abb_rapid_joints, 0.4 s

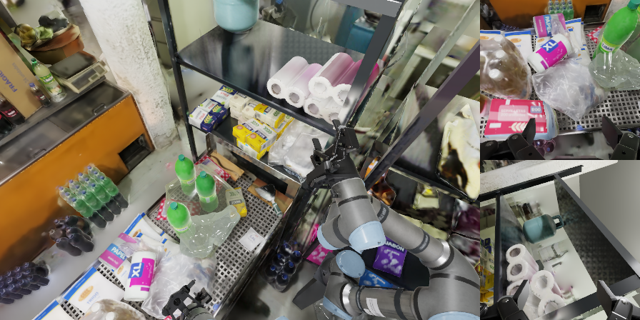R joints 104 -117 96 -173 -143 -80, 316 -257 818, 76 -64 14, -34 -20 92, 88. L joints 72 -127 112 -103 -81 -15, 374 313 418, 49 1 -87, -1 -100 -1, 87. Camera 178 274 1341, 38 -45 -81, -76 -65 0
T_ROB_R: MoveAbsJ [103.8,-117.0,96.0,-172.7,-143.3,-80.0], vmax, fine, tool0;
T_ROB_R: g_MoveTo 87.6;
T_ROB_L: MoveAbsJ [71.9,-126.9,112.0,-103.1,-81.0,-15.4], vmax, fine, tool0;
T_ROB_L: g_MoveTo 87.5;

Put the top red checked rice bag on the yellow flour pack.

T_ROB_R: MoveAbsJ [104.0,-122.1,92.0,-169.7,-145.2,-82.3], vmax, fine, tool0;
T_ROB_R: g_MoveTo 87.2;
T_ROB_L: g_MoveTo 87.6;
